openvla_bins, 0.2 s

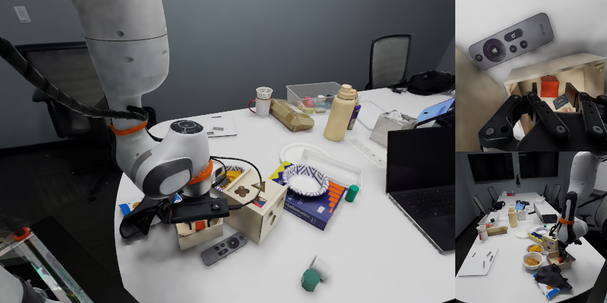R -84 218 691, 0 80 60, -99 9 -12, 50. Camera 632, 0 -80 -60

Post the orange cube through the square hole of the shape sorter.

128 131 130 128 128 128 144
